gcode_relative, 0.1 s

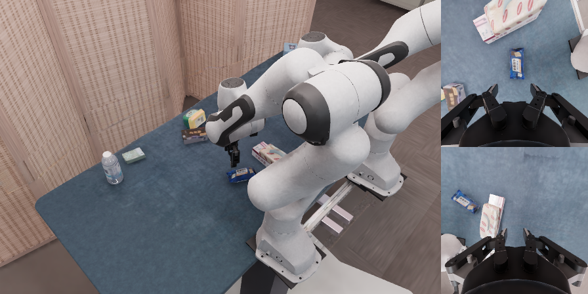R 251 -85 193, 0 0 -100, 24 -97 0, 38. L 302 196 125, -1 -1 -100, -90 44 1, 75. Camera -314 776 1078, 52 -45 -73, -65 -76 1

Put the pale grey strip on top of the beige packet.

T1 G91 G1 X0.0 Y0.0 Z0.0 A0.0 B0.0 C0.0 S38.2
T2 G91 G1 X0.0 Y0.0 Z0.0 A0.0 B0.0 C0.0 S75.6
